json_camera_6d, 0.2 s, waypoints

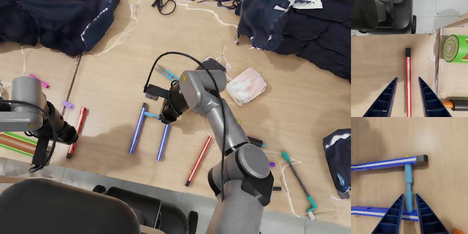R -50 -4 915, -46 33 82, 25 -84 48, 22. L -367 78 853, -4 42 91, -98 -21 5, 39. Camera 911, 0 -22 -98
{"right": {"position": [-0.050, -0.004, 0.915], "rotation": [-0.853, -0.423, -0.307, 0.248, -0.844, 0.475], "gripper": 0.022}, "left": {"position": [-0.367, 0.078, 0.853], "rotation": [-0.217, 0.883, -0.416, -0.975, -0.215, 0.052], "gripper": 0.039}}

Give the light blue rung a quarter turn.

{"right": {"position": [-0.049, -0.003, 0.915], "rotation": [-0.852, -0.424, -0.305, 0.249, -0.843, 0.476], "gripper": 0.028}, "left": {"position": [-0.367, 0.078, 0.853], "rotation": [-0.218, 0.884, -0.414, -0.975, -0.216, 0.053], "gripper": 0.040}}
